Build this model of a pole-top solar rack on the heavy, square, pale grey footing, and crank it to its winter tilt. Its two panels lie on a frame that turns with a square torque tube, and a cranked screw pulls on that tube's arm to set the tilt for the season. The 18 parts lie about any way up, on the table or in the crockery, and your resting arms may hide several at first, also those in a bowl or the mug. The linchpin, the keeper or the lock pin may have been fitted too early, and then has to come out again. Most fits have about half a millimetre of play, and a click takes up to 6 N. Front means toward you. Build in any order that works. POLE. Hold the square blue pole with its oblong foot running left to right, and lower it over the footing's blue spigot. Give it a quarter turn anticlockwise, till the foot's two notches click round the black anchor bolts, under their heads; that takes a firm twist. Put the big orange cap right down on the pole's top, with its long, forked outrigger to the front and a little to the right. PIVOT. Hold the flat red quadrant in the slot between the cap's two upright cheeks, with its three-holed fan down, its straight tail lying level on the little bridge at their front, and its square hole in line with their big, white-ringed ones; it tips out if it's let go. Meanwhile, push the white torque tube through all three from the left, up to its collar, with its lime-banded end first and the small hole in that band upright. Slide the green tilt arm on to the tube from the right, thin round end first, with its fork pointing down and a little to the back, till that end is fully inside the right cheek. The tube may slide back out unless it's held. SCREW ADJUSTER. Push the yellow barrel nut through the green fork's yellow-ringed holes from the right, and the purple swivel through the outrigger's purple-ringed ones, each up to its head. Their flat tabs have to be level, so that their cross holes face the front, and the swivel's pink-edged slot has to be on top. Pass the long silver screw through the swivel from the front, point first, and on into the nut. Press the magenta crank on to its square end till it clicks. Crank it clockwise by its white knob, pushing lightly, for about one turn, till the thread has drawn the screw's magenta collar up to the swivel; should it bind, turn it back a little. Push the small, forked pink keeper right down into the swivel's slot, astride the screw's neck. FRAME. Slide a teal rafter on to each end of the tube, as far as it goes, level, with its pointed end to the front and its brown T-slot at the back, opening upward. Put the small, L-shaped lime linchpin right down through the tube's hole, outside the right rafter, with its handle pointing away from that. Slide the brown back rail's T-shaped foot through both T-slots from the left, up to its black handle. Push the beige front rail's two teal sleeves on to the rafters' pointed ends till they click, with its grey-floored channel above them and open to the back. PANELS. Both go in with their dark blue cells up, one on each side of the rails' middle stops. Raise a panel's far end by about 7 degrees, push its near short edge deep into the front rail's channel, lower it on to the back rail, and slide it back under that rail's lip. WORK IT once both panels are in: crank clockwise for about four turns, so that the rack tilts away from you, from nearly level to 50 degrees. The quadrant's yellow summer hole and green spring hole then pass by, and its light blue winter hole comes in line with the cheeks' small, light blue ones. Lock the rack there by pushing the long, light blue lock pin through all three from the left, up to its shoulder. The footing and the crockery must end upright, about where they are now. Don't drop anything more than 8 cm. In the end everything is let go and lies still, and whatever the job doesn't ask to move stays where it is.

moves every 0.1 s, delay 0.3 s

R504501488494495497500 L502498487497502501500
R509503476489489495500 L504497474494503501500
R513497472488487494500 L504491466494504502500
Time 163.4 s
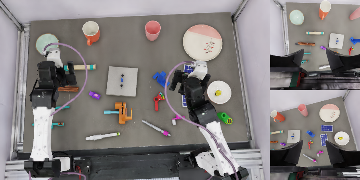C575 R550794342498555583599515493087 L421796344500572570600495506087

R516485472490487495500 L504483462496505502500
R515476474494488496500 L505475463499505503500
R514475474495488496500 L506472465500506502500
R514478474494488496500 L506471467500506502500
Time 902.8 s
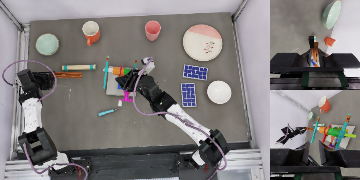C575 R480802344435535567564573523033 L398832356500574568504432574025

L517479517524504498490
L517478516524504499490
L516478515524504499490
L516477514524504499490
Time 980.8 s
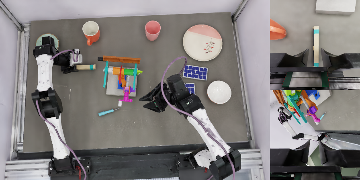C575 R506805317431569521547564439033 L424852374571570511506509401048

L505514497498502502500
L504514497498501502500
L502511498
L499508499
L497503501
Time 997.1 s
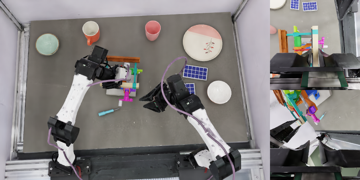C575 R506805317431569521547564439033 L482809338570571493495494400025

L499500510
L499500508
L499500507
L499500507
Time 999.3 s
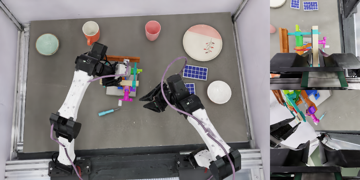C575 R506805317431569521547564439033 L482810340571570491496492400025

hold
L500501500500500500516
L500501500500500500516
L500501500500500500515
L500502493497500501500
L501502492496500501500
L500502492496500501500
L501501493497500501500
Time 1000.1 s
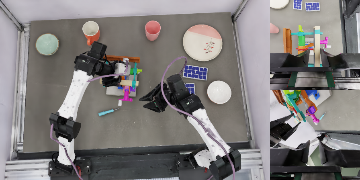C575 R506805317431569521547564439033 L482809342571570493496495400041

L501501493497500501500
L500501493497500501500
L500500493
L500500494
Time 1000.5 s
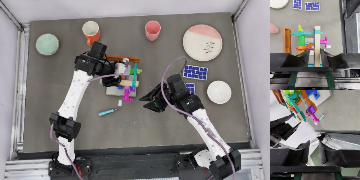C575 R506805317431569521547564439033 L482810342571570493496494400041

L500499494
L500499494
L500499494
L500499495
L500499495
L500498496
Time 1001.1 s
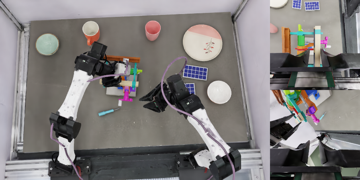C575 R506805317431569521547564439033 L482810342571570493496493400041

L500498496
L500498497
L500498497
L500498497
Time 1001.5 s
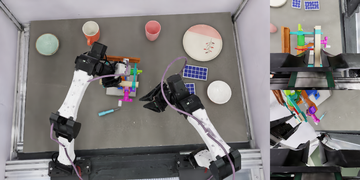C575 R506805317431569521547564439033 L482810341570571492497493400041

L500498498
L500498498
L500498498
L500498498
L500498498
L500498498
L500498498
L500498499
L501498499
L501498499
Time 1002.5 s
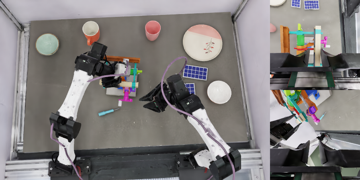C575 R506805317431569521547564439033 L481811341570571492497492400041

L501498499
L500498500
R505505505506499497500 L494488490497500500500
R509510510512497494500 L487479481494500501500
R511511511515496494500 L486475478494499502500
R515515513516496492500 L485467478495497499500
R517517513517496492500 L483465478495494498500
R519518513517496491508 L482468483493490496500
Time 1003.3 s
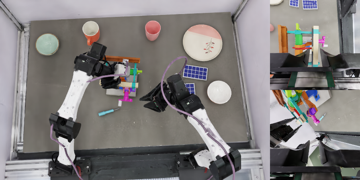C575 R507806318432570523549566442033 L480808338569571490497489401041

R520519513518496490508 L484472488491487494500
R520518514518496489518 L487481492488486493500
R520518514518496489513 L490489495486485493500
R521518514517496489520 L491497497483486494500
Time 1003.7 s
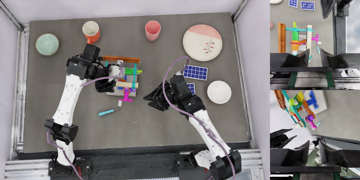C575 R512811321437571531555569453040 L475797332571570492504486401041

R522518514517496488512 L492501498483486494500
R522517513517495488519 L493501500483486493500
R522517513517495487512 L492502500483486493500
R523517512516495487520 L493500502485486493500
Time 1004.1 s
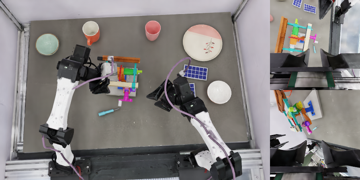C575 R517816324442572538562569462059 L471793330574567495515477404041

R524517512516496487513 L494499504486486492500
R525517512516496486509 L494500505486487492500
R525516512515496486500 L494500506487487492500
R525515512515495485500 L494500507487487492500
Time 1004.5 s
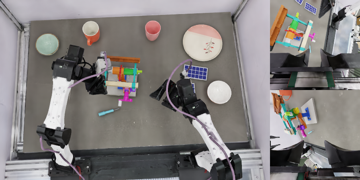C575 R524822326449573546571566474085 L467794329577563496528460413041

R526515512514495485500 L494501506486487492500
R527516511514495484500 L494500507486487491500
R527516511514495484500 L494501507486487491500
R527515510513496484500 L493502508486487491500
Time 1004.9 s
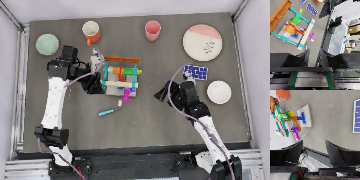C575 R531827328456573552579559484086 L464794329580559498537448423041

R527514510513496484500 L493502508486488491500
R528513510512496483500 L494501509487488491500
R529513510512496483500 L494501509487488491500
R529513509511496482500 L493502509486488490500
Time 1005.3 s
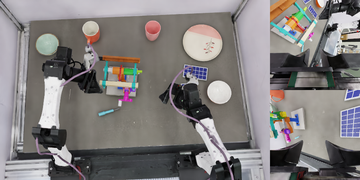C575 R537832330463573557586551491086 L462794329583556501543437435041

R530513508511496482500 L493501510486488490500
R530512508510496482500 L492502510486488490500
R530512508510496482500 L493502510487488490500
R530511507510496481500 L493503511486489490500
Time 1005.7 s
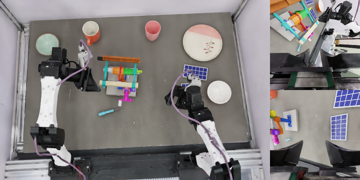C575 R545836331471573562592539497086 L459795330586551504546427450041

R530511506509496481500 L492503512487489490500
R530509505509496481500 L492503513487489489500
R531508506508496481500 L492507514486489489500
R530508507509497482500 L492509517486489489500
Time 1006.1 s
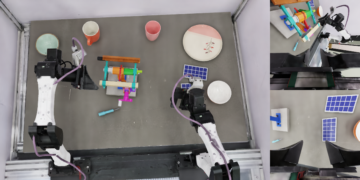C575 R554841331481572567597523503086 L456796332588546508546417468041

R529507509509497482500 L492509520487489489500
R523509513508498486500 L494514524488489489500
R517509517507499489500 L495518526489490490500
R512509518506500493500 L496519526491492491500
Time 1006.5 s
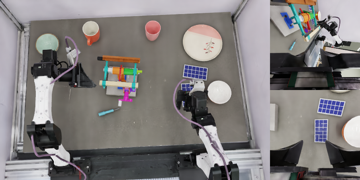C575 R561844332488571570599510506086 L454797334590542512543412482041

R508511513503500495500 L498519523493495493500
R507510509502500497500 L500521520494497494500
R505508506501500497500 L501523516494498495500
R504508504 L502524513494499495500
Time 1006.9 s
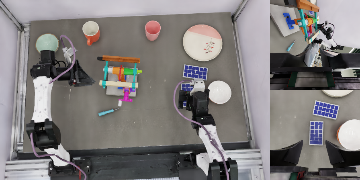C575 R565847335493568573600501508086 L453799339591537517539408494041

R503509503499500498500 L502522512495500496500
R503509502 L503522511496501496500
R503510502498500498500 L504522510496501496500
R503508502 L503520509496501496500
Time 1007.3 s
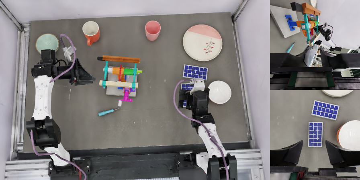C575 R565849336494568573600501508086 L453802341591536518537407498041

R503506502 L502517508496501496500
R503503502 L502516507497501496500
R503502502 L502514507497501496500
R503502502 L502512506498501496500
